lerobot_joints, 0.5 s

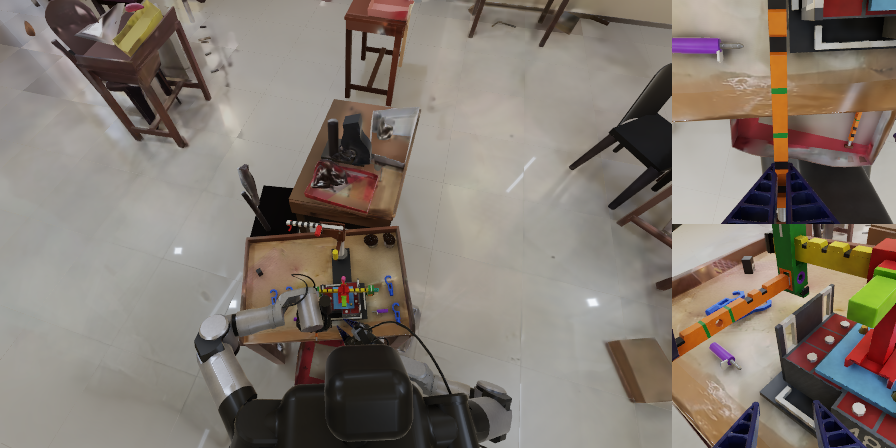R joints -11 -44 61 -117 44 24 -14, 317 8 104, 68 66 -32, 67 -74 -8, 35. L joints -66 50 -65 -115 71 88 12, 298 105 120, 3 -2 -100, -2 -100 2, 8. Camera 51 19 1338, 50 -1 -87, -4 -100 -2
{"right_j1.pos": -11.3, "right_j2.pos": -44.4, "right_j3.pos": 61.2, "right_j4.pos": -117.5, "right_j5.pos": 43.7, "right_j6.pos": 23.8, "right_j7.pos": -14.4, "right_grip.pos": 34, "left_j1.pos": -66.1, "left_j2.pos": 49.7, "left_j3.pos": -64.9, "left_j4.pos": -114.6, "left_j5.pos": 70.8, "left_j6.pos": 87.8, "left_j7.pos": 12.4, "left_grip.pos": 7}

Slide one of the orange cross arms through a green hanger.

{"right_j1.pos": -11.3, "right_j2.pos": -44.4, "right_j3.pos": 61.2, "right_j4.pos": -117.5, "right_j5.pos": 43.7, "right_j6.pos": 23.8, "right_j7.pos": -14.4, "right_grip.pos": 34, "left_j1.pos": -66.8, "left_j2.pos": 49.0, "left_j3.pos": -64.6, "left_j4.pos": -111.8, "left_j5.pos": 71.3, "left_j6.pos": 87.5, "left_j7.pos": 14.4, "left_grip.pos": 0}
